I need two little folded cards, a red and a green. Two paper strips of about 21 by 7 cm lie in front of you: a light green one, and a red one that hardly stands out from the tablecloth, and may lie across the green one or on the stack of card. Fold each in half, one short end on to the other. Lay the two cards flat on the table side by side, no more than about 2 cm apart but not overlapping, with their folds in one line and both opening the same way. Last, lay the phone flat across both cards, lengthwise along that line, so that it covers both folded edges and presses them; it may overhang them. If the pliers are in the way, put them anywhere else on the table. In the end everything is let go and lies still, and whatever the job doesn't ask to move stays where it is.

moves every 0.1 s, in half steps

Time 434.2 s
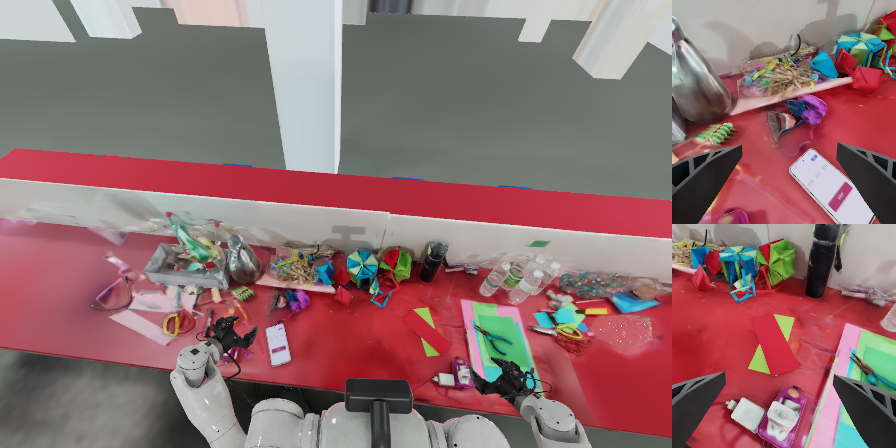C549 R625769330472559576594500535089e618699213 L419767366532559574591504458090e442757258

R502502502500496498500e504498504
R504504506499488490500e517492515
R509508511497476480500e534484530
R509514517494462474500e549478549
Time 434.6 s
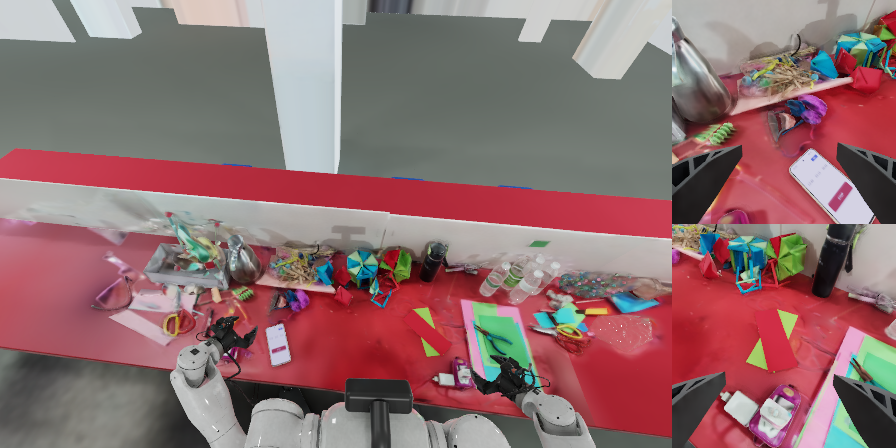C549 R626771331468563571588492546089e623697218 L419767366532559574591504458090e442757258

R511518523492450468500e562476568
R510524529492440462500e567476586
R506530538492432460500e566478602
R501538542490424461500e563484618
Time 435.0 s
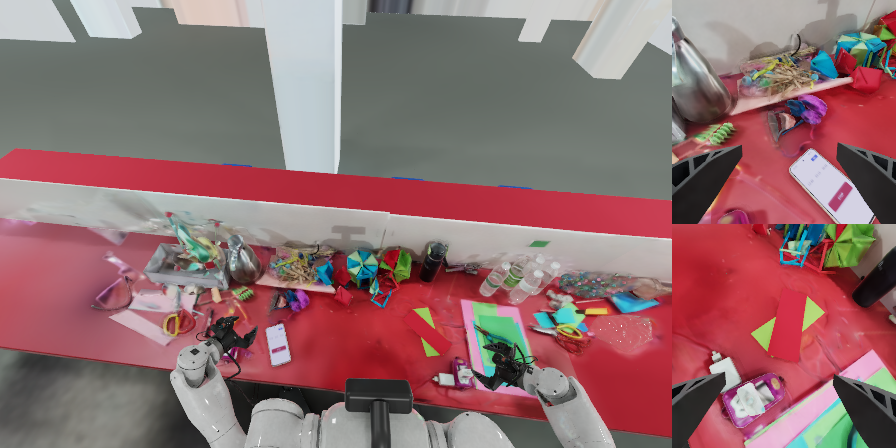C549 R627776336459576550555477580089e635693235 L419767366532559574591504458090e442757258

R497544546487420459500e554492631
R491548551486420461500e542502640
R485552553486420465500e527514643
R481554555486422467500e513524642
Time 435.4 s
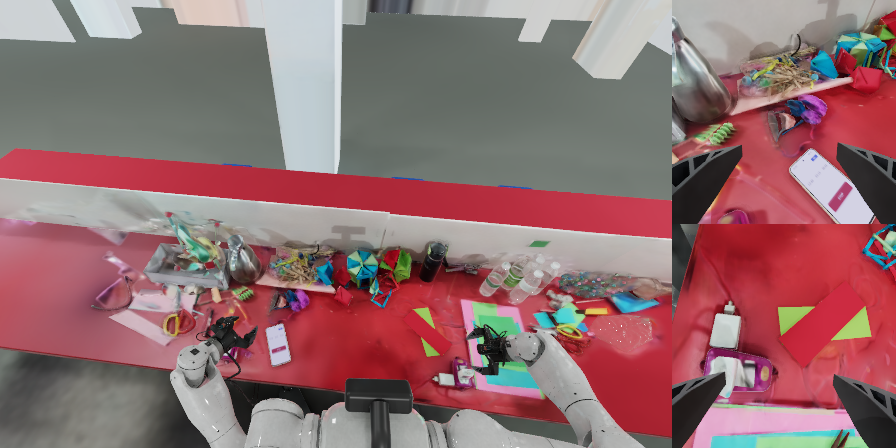C549 R626786345463591518495479598089e642694262 L419767366532559574591504458090e442757258

R479554553486426469500e498532634
R473552554486434473500e487538623
R473548552489442477500e479540609
R469542546491450481500e473540592
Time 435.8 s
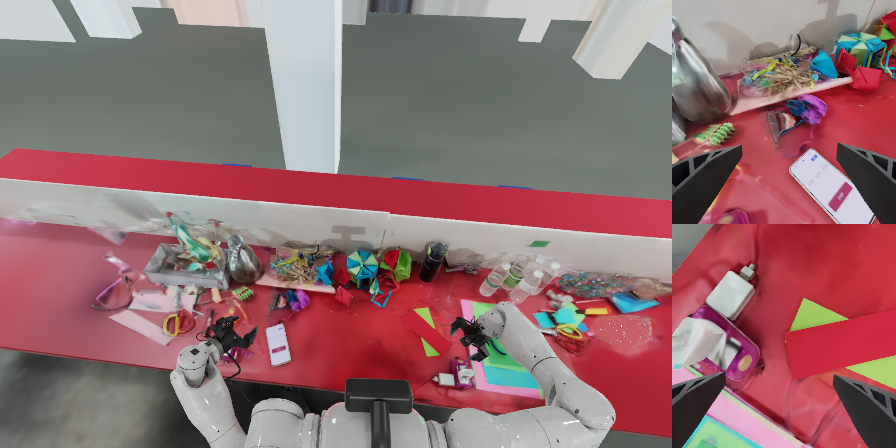C549 R622796355479598495449493586089e640700285 L419767366532559574591504458090e442757258

R472536536493460484500e474536572
R476528528493472488500e477528551
R485516515496484494500e486518531
R492506508500494498500e495508510
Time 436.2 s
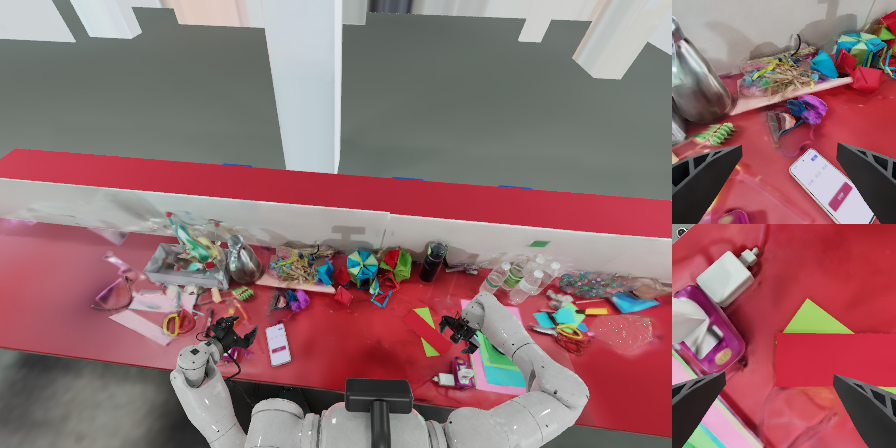C549 R618801360487598489434500575089e636705294 L419767366532559574591504458090e442757258

hold
hold
hold
hold
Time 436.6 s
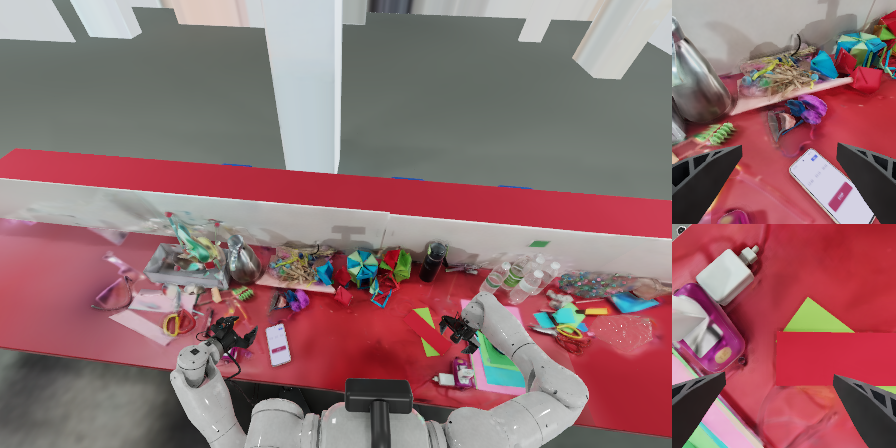C549 R618801360487599489434500575089e636706295 L419767366532559574591504458090e442757258

R500512500500500500460
R500524500500500500460
R502532500498498500460
R502530498498498500470
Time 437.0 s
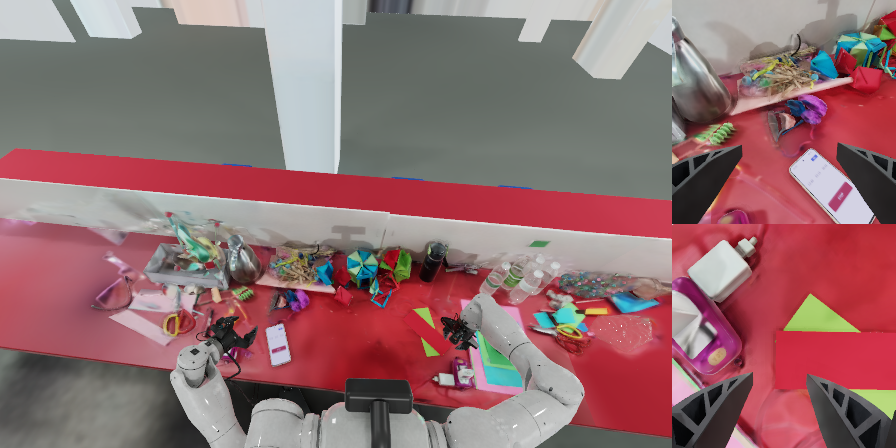C549 R619805360487598489434500575039e635707296 L419767366532559574591504458090e442757258

R502528500500500500482
R502518498500500500493
R500516498
R500518500
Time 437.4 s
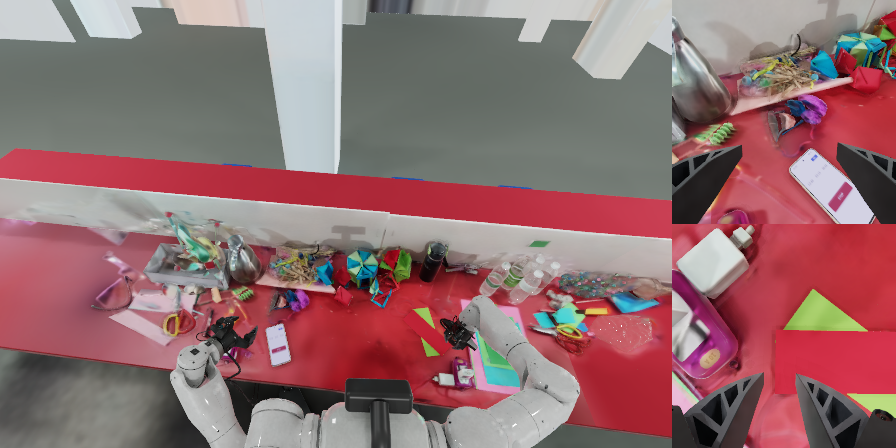C549 R619809360487599489434500575027e634709297 L419767366532559574591504458090e442757258

R500520498
R502518498
R502516498
R500516498
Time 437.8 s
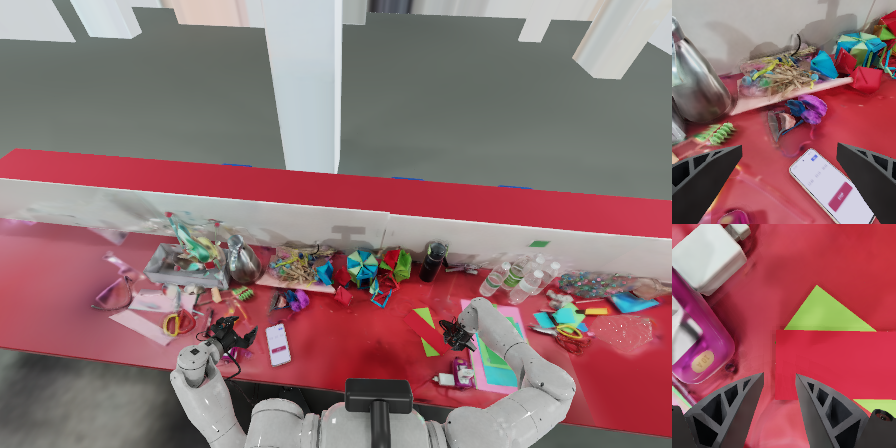C549 R619812360487599489434500575027e634710298 L419767366532559574591504458090e442757258

R500514500
R500512500
R502512500
R500512498
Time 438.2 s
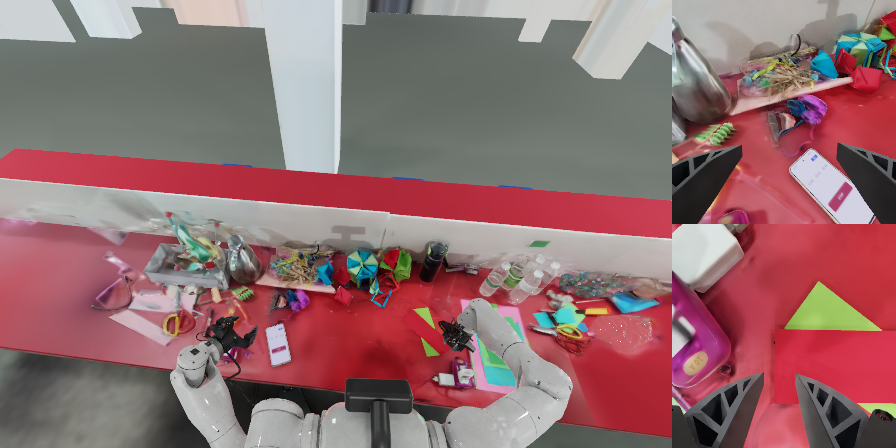C549 R619815360487599489434500575027e633711299 L419767366532559574591504458090e442757258

R500508498
R500506498
R500508498
R500510498
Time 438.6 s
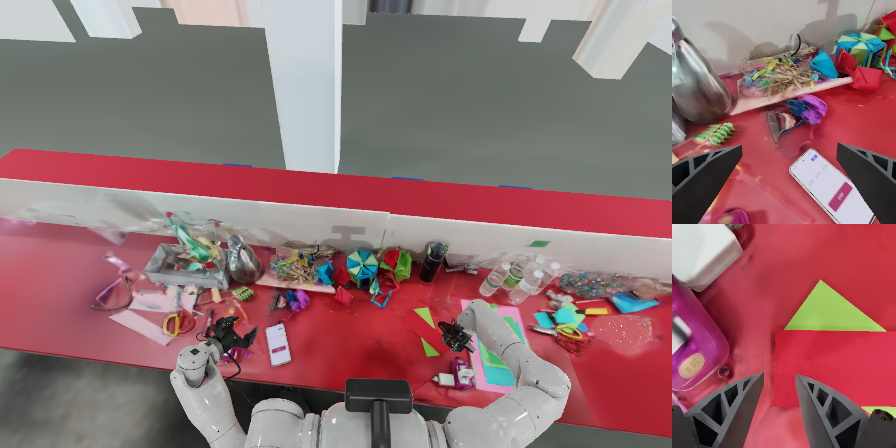C549 R619816360487599489434500575027e633712299 L419767366532559574591504458090e442757258

R500510498
R500508500
R500508498
R500510498
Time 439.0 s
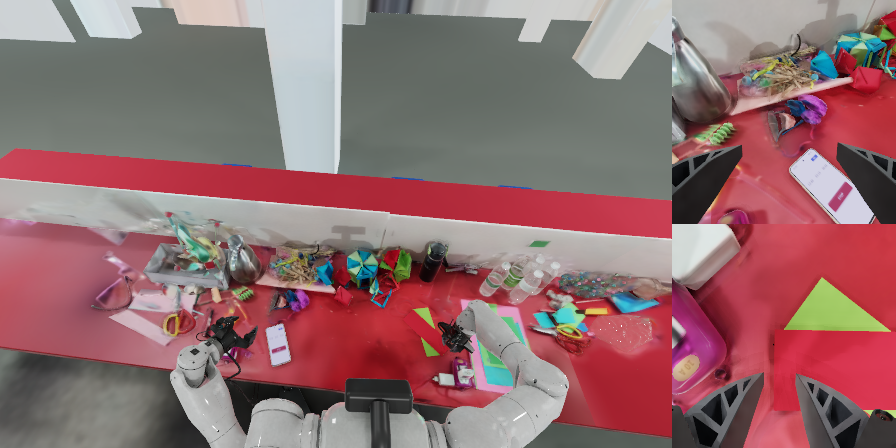C549 R619818360487599489434500575027e632712299 L419767366532559574591504458090e442757258

R500510498
R500510498
R500506498
R500504498
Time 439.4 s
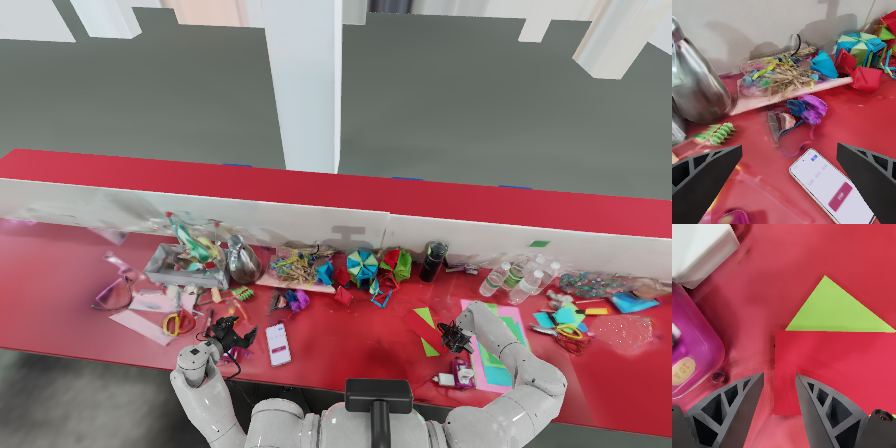C549 R619819360487599489434500575027e632713300 L419767366532559574591504458090e442757258

hold
hold
hold
R500502500500500500479
R500500500500500500479
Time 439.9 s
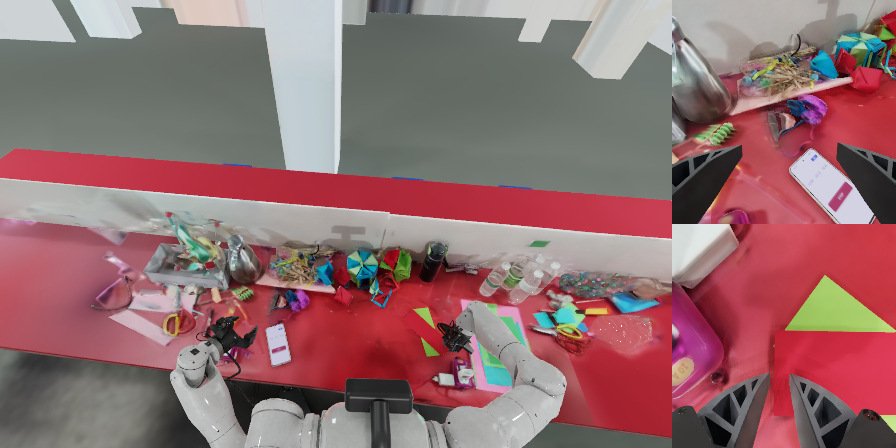C549 R619819360487599489434500575013e632713300 L419767366532559574591504458090e442757258

R500500500500500500489
hold
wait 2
R500488500
R498476502
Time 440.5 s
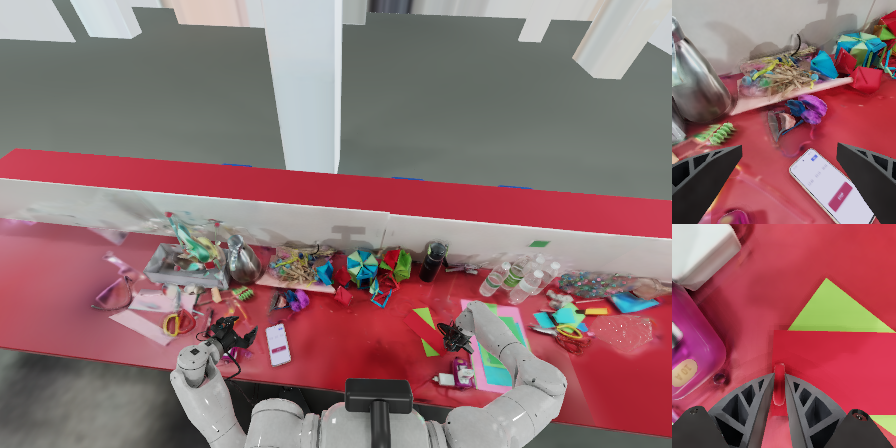C549 R619818360487598488434500575009e632712300 L419767366532559574591504458090e442757258

R498468506
R498466506
R500478504
R498478508
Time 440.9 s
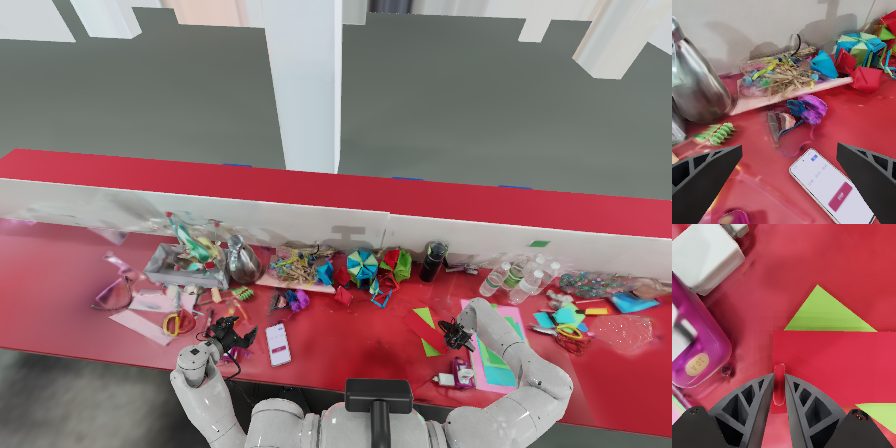C549 R619813360487598488434500575009e633710298 L419767366532559574591504458090e442757258

R496474508
R493468512
R495468510
R496478508
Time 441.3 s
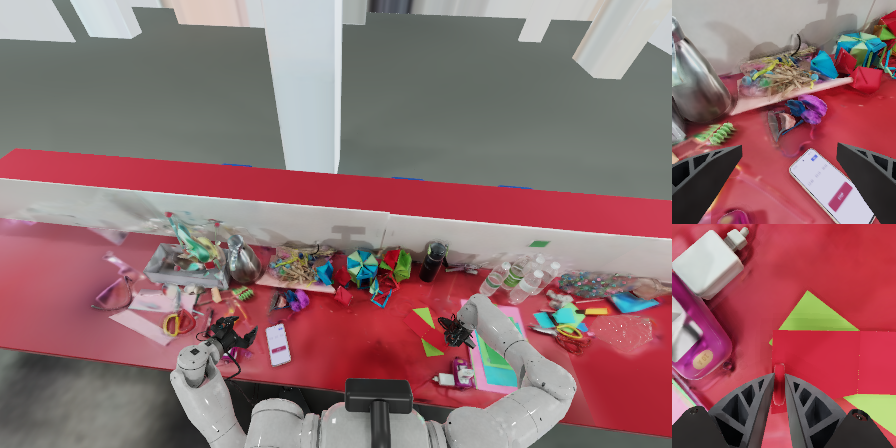C549 R617808361487598488434500575009e634709298 L419767366532559574591504458090e442757258

R498490506
R500496502
R500496502
R500496502
R500496502
hold
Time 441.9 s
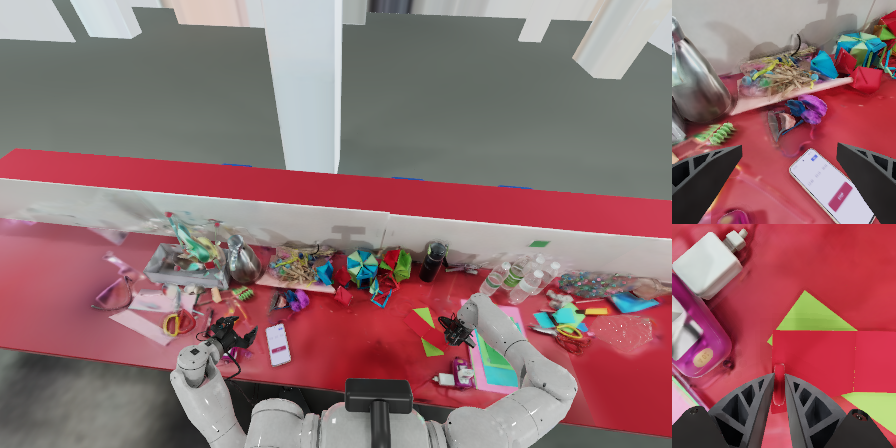C549 R617807362487599489434500575009e634708298 L419767366532559574591504458090e442757258

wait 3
R490500499500494500500e498500504
R459502492500482498500e496496508
R423506479500464498500e495492514
R387508461500450498500e491488521
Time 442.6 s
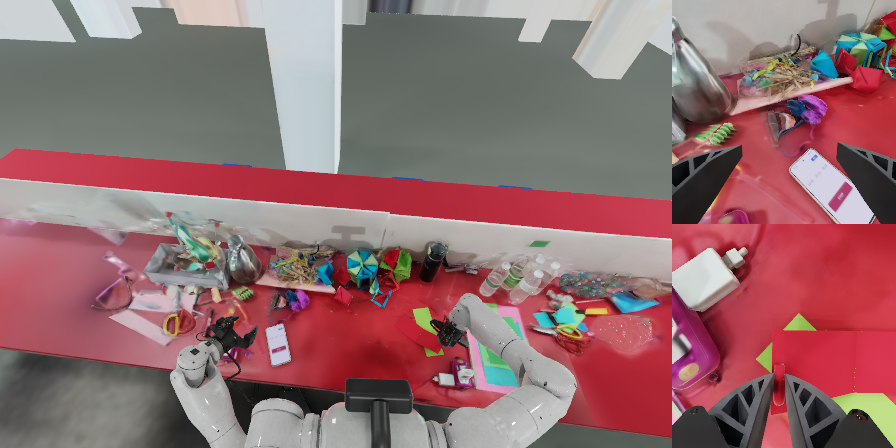C549 R607808359491599487423501563009e633707300 L419767366532559574591504458090e442757258

R374508441498442498500e491486523
R371504424498438500500e489484525
R381500413498442502500e491480523
R400498410498448502500e491480521
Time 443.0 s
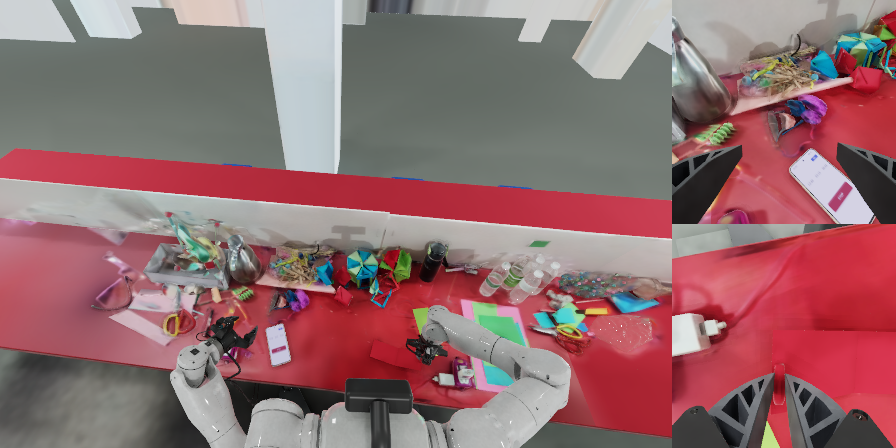C549 R584808345497599484404501528009e632704304 L419767366532559574591504458090e442757258

R427496422498458502500e493484514
R457496447498474502500e496490508
R483500477498490502500e498496504
R496502494
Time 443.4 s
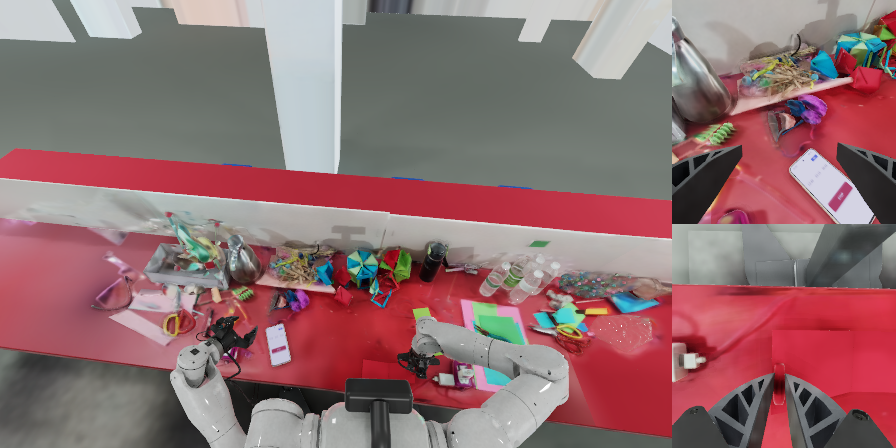C549 R576808336498598483401500513009e631702305 L419767366532559574591504458090e442757258

hold
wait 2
R494490504
R488480507
R485474511502498500500
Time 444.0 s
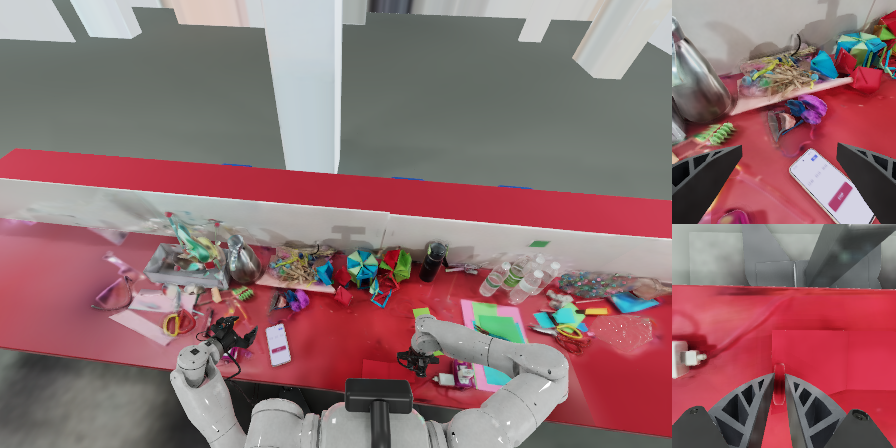C549 R575805336498598482401500513009e631701306 L419767366532559574591504458090e442757258

R486480507
R484482507
R482480507
R479476509500498500500
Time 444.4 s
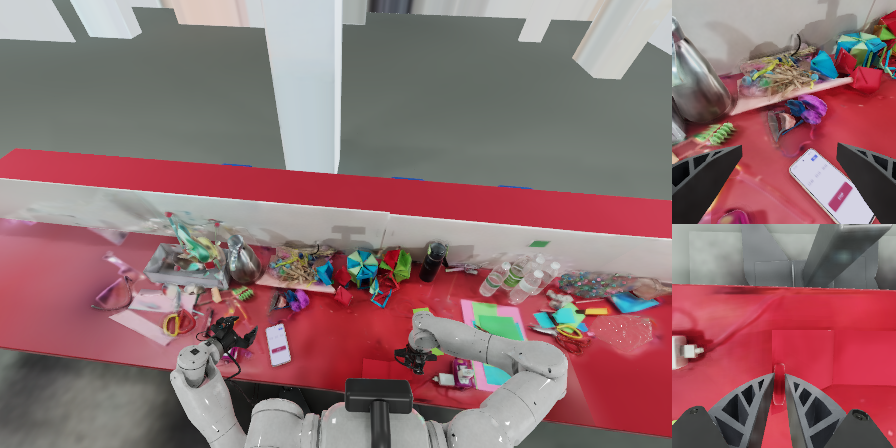C549 R572801338498598483401500513009e630700307 L419767366532559574591504458090e442757258

R482482507
R480484505
R478484503
R474482506
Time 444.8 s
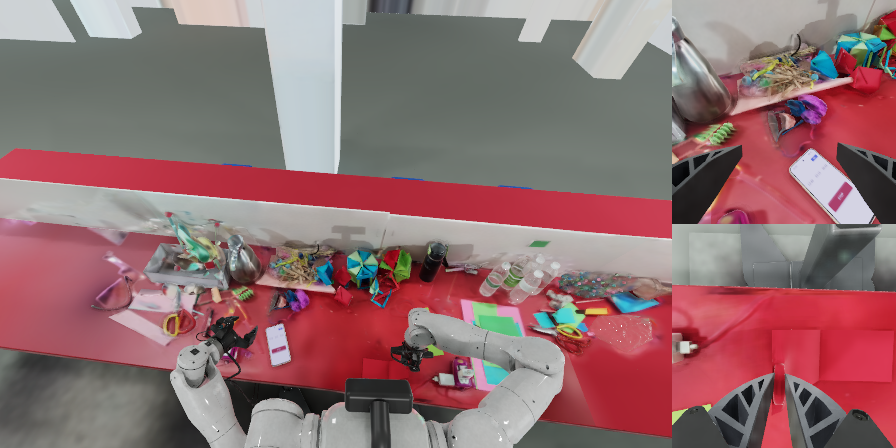C549 R568798339498598482401500512009e628699310 L419767366532559574591504458090e442757258

R480486505
R478486505
R474488504
R470486504
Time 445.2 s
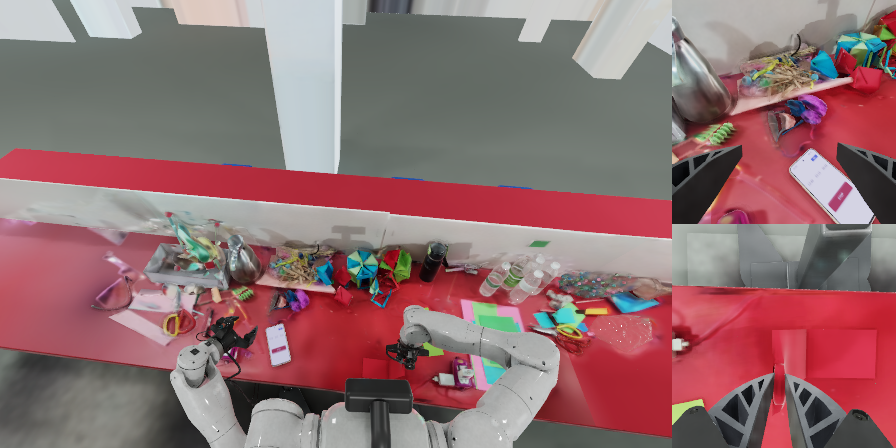C549 R564795340498598482401500512009e626698313 L419767366532559574591504458090e442757258

R478490501
R476492503
R474492504
R470492506
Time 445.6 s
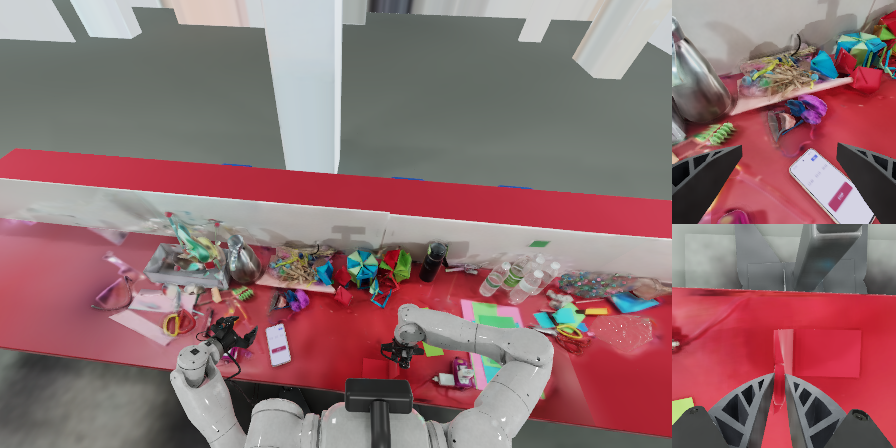C549 R559794340498598482401500512009e624698316 L419767366532559574591504458090e442757258

R476494505
R476498503e481488521
R474500504e477488523
R472500504
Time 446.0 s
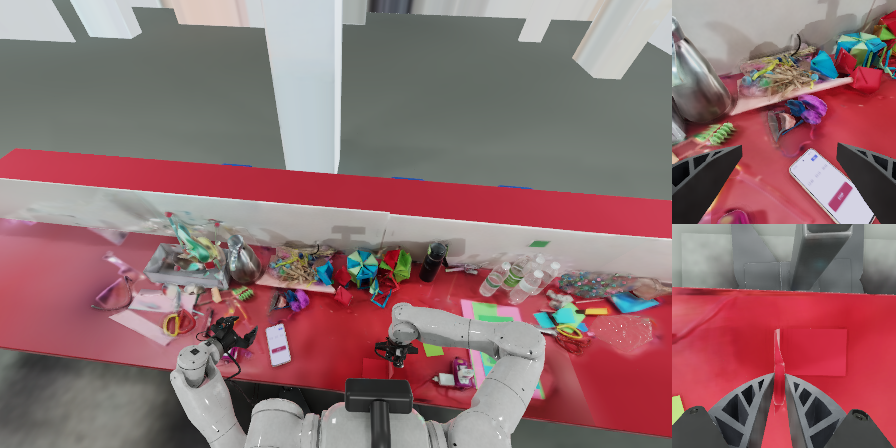C549 R554793341498598483401500512009e620697320 L419767366532559574591504458090e442757258

R476500503
R476502503
R474506504
R470508502
